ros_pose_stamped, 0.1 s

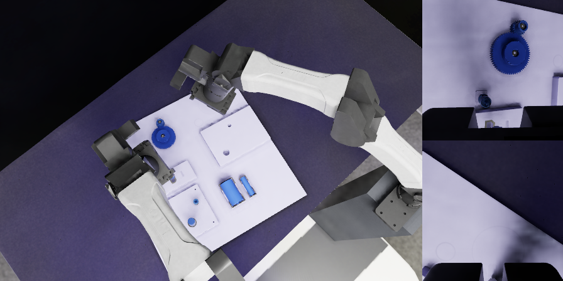R 476 -63 20, 23 7 -97, 35 -94 1, 0. L 431 156 54, 22 -37 -90, -17 -93 34, 10. Camera 236 198 880, 22 -20 -95, -68 -73 0
right_pose: {position: {x: 0.4760, y: -0.0626, z: 0.0195}, orientation: {x: -0.977, y: -0.176, z: -0.121, w: 0.015}}
right_gripper: {position: 0.0000}
left_pose: {position: {x: 0.4307, y: 0.1559, z: 0.0536}, orientation: {x: 0.973, y: -0.062, z: 0.125, w: 0.182}}
left_gripper: {position: 0.0095}

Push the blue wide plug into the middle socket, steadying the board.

right_pose: {position: {x: 0.4760, y: -0.0626, z: 0.0195}, orientation: {x: -0.977, y: -0.176, z: -0.122, w: 0.015}}
left_pose: {position: {x: 0.4272, y: 0.1592, z: 0.0456}, orientation: {x: 0.976, y: -0.055, z: 0.110, w: 0.180}}
left_gripper: {position: 0.0000}
